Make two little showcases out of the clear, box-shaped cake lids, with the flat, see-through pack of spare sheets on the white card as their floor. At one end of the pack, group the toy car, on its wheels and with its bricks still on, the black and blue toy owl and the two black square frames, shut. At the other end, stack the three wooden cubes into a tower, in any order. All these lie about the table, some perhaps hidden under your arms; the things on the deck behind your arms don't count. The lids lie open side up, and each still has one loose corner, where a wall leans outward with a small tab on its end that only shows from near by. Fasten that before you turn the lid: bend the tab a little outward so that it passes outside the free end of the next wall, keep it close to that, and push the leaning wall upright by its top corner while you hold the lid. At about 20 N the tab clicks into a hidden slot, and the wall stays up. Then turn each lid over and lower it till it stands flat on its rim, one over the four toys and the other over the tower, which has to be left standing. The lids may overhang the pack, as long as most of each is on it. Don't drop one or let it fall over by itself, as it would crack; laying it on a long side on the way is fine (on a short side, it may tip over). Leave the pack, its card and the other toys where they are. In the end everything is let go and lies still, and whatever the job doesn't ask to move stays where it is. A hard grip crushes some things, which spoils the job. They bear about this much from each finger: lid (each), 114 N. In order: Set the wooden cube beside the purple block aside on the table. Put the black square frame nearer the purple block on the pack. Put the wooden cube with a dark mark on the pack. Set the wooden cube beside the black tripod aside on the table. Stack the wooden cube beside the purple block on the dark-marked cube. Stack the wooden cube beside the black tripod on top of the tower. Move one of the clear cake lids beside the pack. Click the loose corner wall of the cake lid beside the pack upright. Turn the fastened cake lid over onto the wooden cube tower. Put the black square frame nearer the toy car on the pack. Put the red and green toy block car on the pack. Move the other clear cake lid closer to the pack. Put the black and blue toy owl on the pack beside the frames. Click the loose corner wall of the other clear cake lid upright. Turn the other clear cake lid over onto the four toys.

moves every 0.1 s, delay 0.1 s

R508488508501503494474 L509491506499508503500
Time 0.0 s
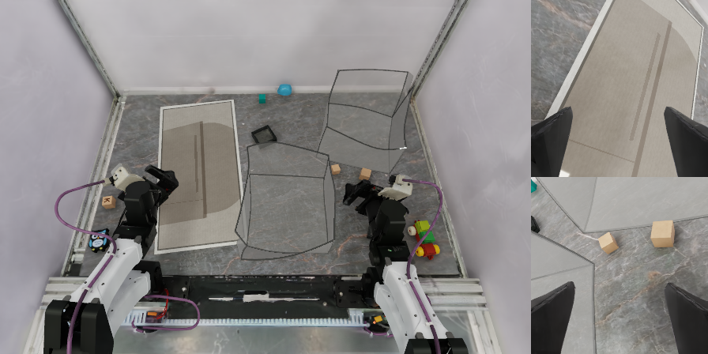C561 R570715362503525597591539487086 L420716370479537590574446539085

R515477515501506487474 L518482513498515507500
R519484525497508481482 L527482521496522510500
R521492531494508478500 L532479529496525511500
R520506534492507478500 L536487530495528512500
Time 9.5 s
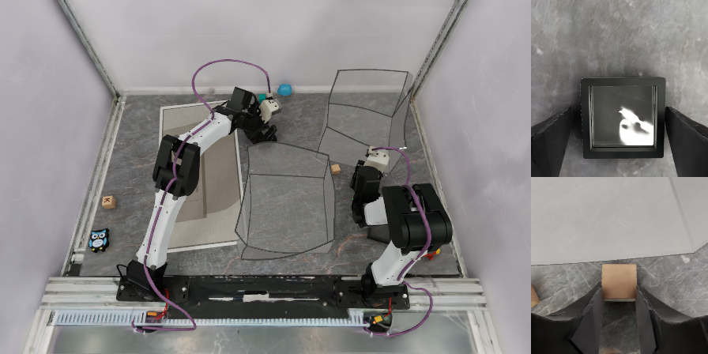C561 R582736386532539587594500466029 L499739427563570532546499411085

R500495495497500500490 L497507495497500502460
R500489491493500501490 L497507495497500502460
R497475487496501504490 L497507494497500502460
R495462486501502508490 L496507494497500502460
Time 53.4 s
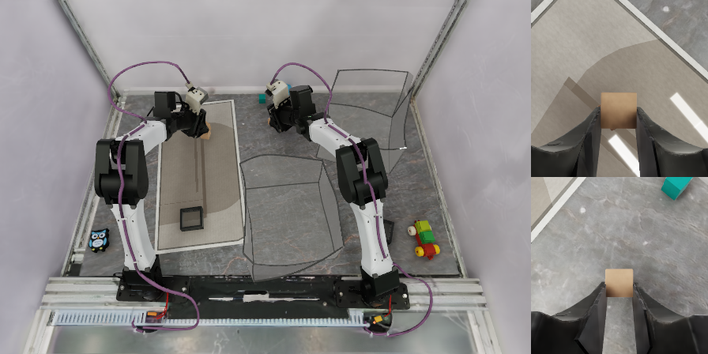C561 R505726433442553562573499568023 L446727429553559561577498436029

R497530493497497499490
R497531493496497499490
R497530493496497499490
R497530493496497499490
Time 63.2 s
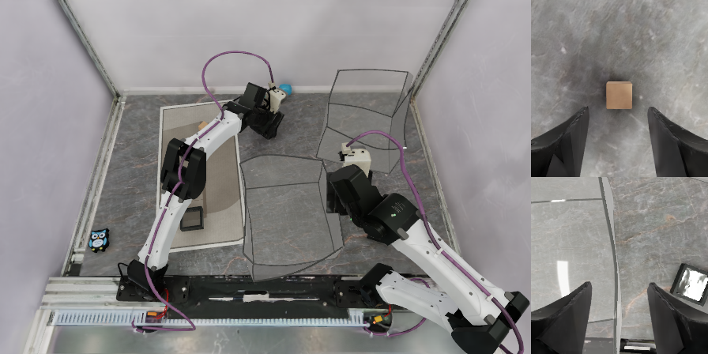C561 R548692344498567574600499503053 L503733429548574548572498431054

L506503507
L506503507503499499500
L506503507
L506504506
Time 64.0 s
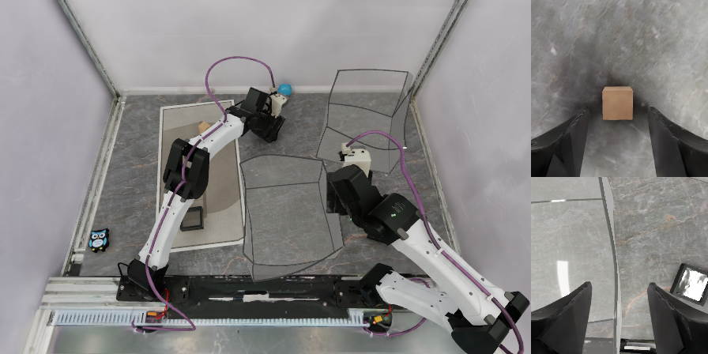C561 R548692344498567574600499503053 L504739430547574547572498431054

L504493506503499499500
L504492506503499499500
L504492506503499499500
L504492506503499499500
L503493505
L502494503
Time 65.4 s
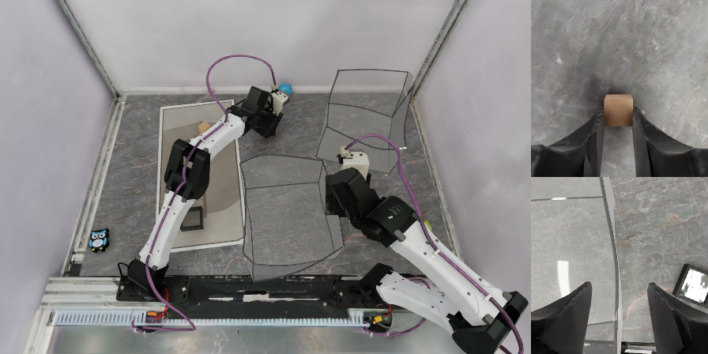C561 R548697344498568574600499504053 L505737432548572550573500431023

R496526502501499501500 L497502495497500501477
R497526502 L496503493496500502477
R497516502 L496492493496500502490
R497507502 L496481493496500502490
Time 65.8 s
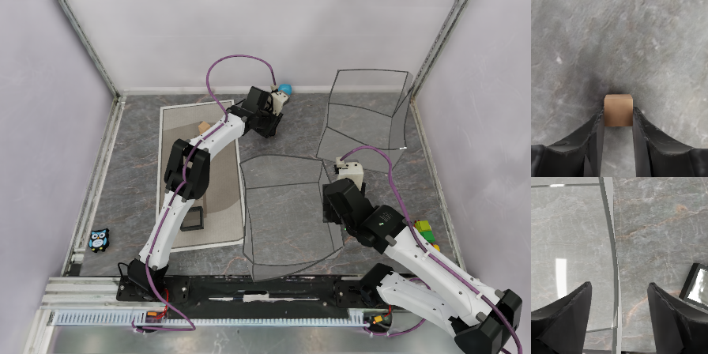C561 R548707344498568573600498504053 L505737431547573550573499431023

R496497503 L496466497499501500490
R497495503 L497456502502502498490
R498497502 L496464501502502498490
R499498501 L484466498
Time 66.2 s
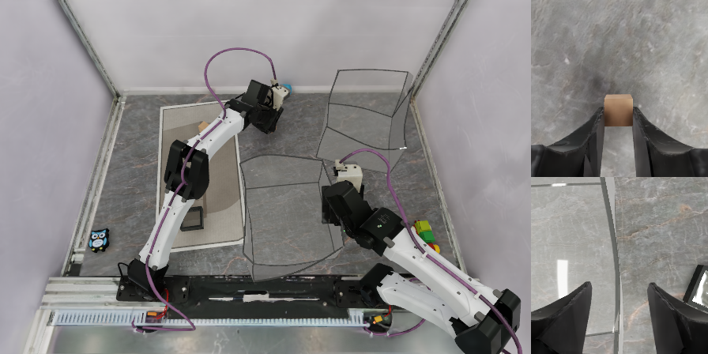C561 R548708344497568574600499505053 L505730432547573550573499431024

R499498501 L470469495
L463468495
L453464496
L451462498503501499490
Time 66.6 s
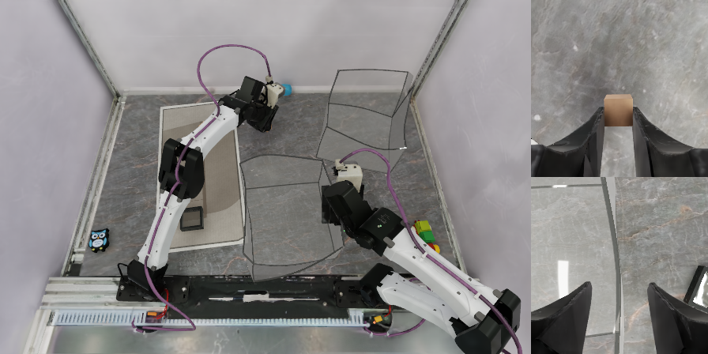C561 R547708344497567574600499505053 L499727431547574548573498432024

L454468494502502500490
L455470495502503500490
L455473494502503500490
L456476491501504500490
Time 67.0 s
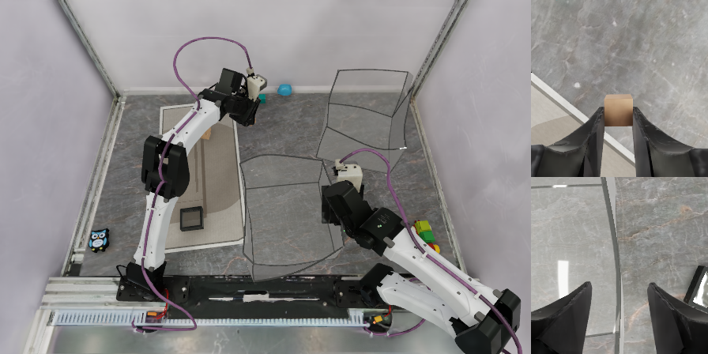C561 R547708344497567574600499505053 L484719431546573550575498433024

L453476490500503500490
L453474490501503499490
L456475489501503499490
L455476489501503499490
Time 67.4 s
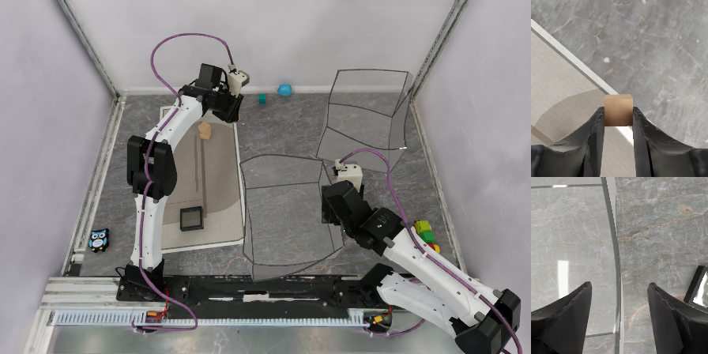C561 R547708344497567574600499505053 L472716431545574550576498435024

L456475491502503499490
L458476491502503499490
L456479493502502500490
L455482495503501500490
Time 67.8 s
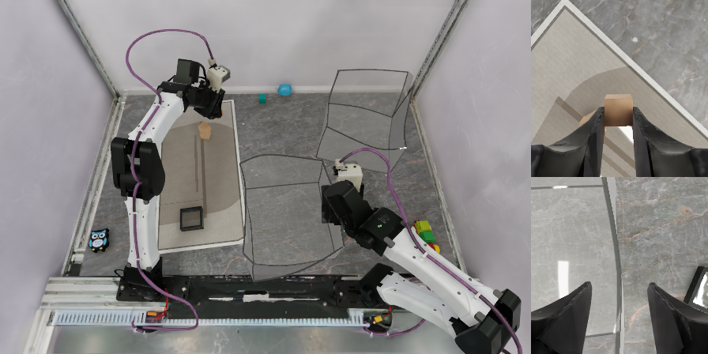C561 R547707344497567574600500505053 L457710432545572553577499436024

L464485495503502499490
L476499492502503499490
L488508490501504499490
L496512490501504499490
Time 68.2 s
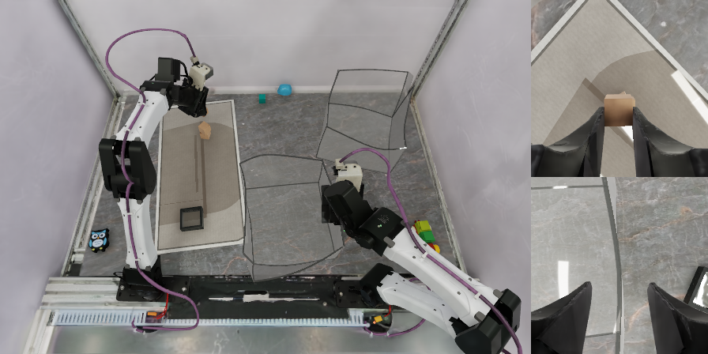C561 R547708344497567574600499505053 L447712432543573553579498438024

L499509494502504499490
L498503497504504499490
L498499499505504499490
L498497498504503499490
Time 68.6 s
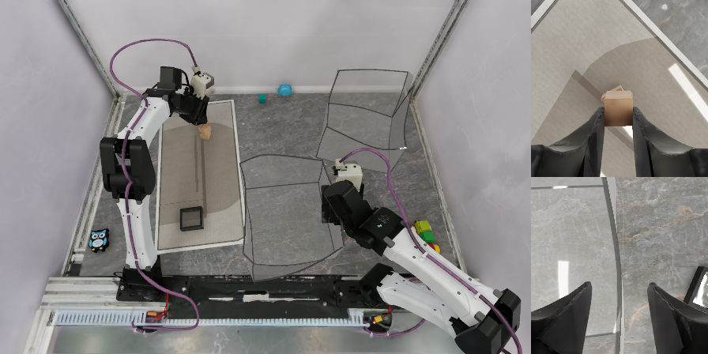C561 R547708344497567574600499505053 L447718430543574551578497438024

L498495498504503499490
L498495498504503499490
L498497497503503499490
L498497496503503499490
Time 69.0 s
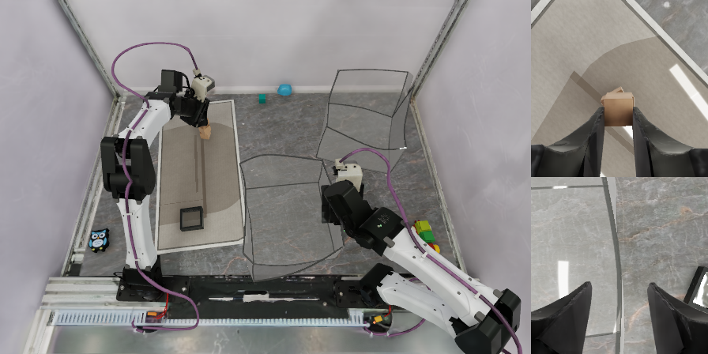C561 R547708344497567574600499505053 L447721430543574551578498437024

L498496497503503499490
L498497496502503499490
L498497494501503499490
L498497494
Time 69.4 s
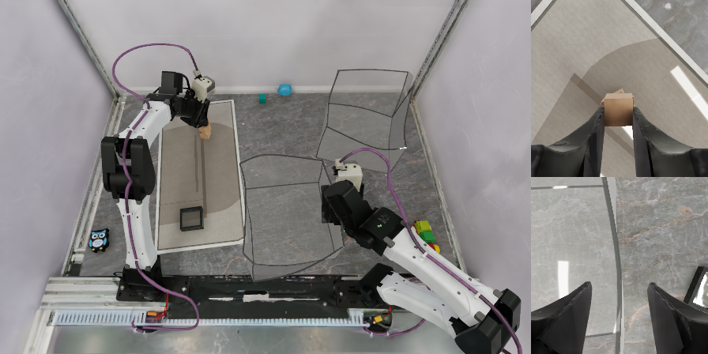C561 R547708344497567574600499505053 L447721431544573552578498437024

L498497493
L497497493
L497497493
L497497493
L497497494
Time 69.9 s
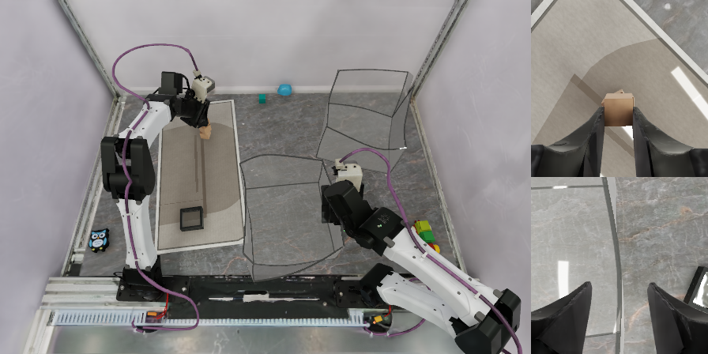C561 R547708344497567574600499505053 L447721430544573552577499436024

L498498495
L498498497
L499498498
L500498499
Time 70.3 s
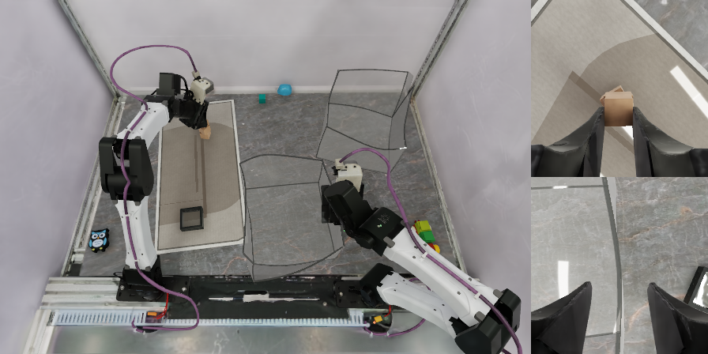C561 R547708344497567574600499505053 L447721429546572552576498435024

L500498499
L500498500
L500498500
L500498501
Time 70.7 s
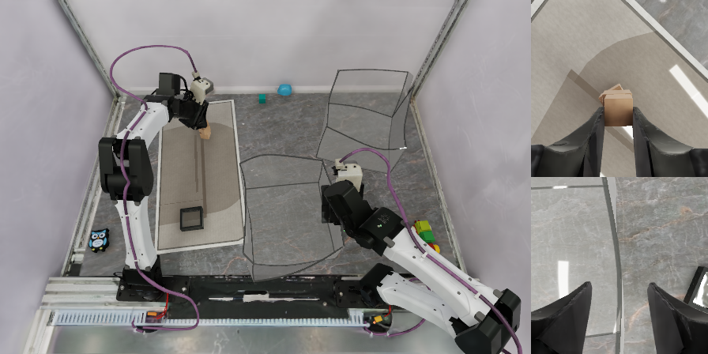C561 R547708344497567574600499505053 L447721429546573551576498435024

L500498501
L500498501
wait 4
R500500500500500500460
R500500500500500500460
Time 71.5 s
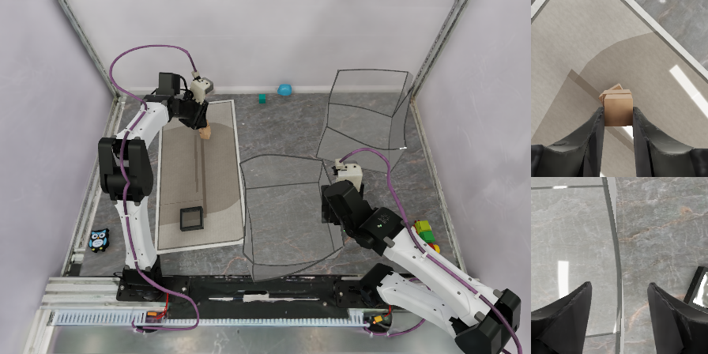C561 R547708344497567574600499505047 L447721429546573551576498435024

R500500500500500500460
R500500500500500500484
R500500500500500500492
hold
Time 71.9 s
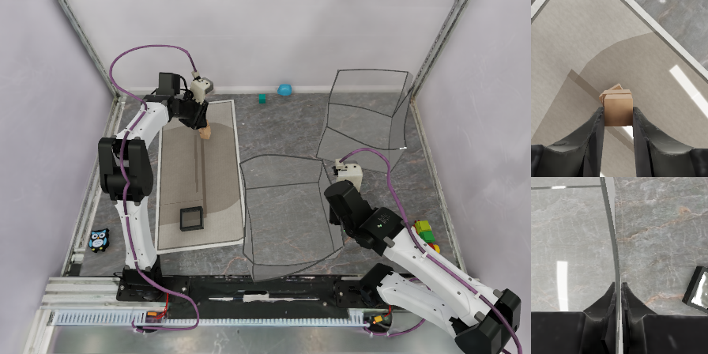C561 R548707344497567574600499505003 L447721429546573551576498435024

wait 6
R499496500
R499492500
R499483500
R499476500
R500470500
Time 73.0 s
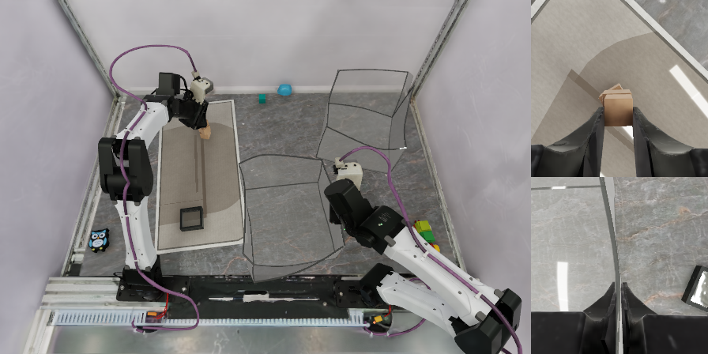C561 R547705344497567574600499505003 L447721429546573551576498435024

R502470500
R504481498
R505492498
R505501497498501498498
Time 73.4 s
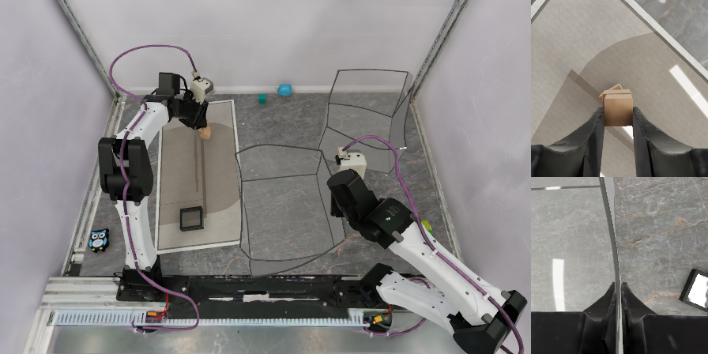C561 R546696345495566575600501506003 L447721429546573551576498435024

R505503498498501498498
R503501499
R502500500
R502499501
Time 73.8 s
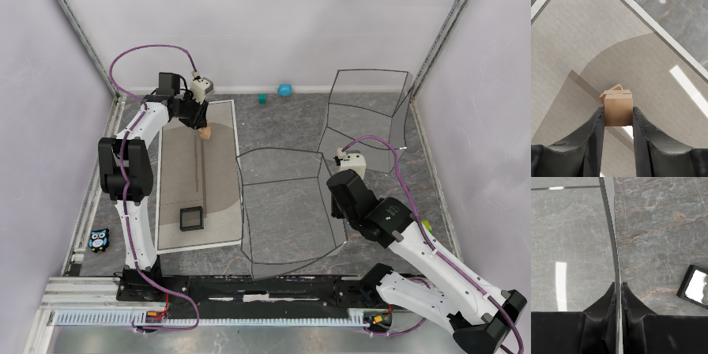C561 R547697344496568573600500506003 L447721429546572551576498435024

R502498501
R501498501
R501498501
R501498501
R501499501
hold
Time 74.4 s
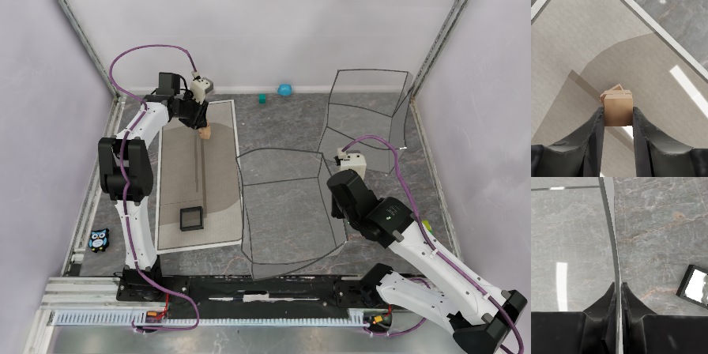C561 R547696344496568573600500506003 L447721429546572551576498435024

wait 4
R489497510501493500498 L500500498499500500531
R477495518500484500498 L500500496498500500531
R466493528499478500498 L500496495497500500529
R457491534499474502498 L500492493496500500500
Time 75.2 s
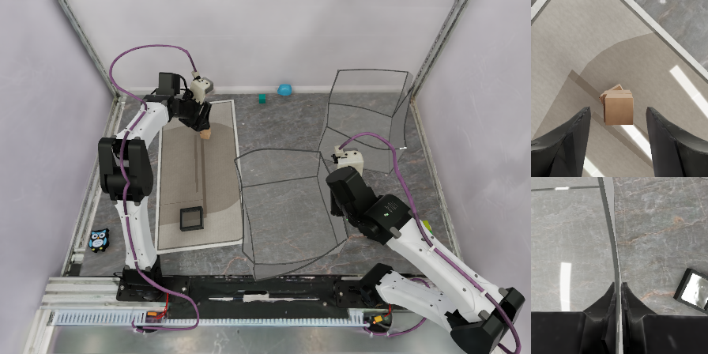C561 R546697347494569572599497511003 L447721429546573551576498435052

R462491526500477503498 L500491493496500500500
R462490527500477504498 L500483494
R462490528500476504498 L500478494
R466490526500479504498 L500478494
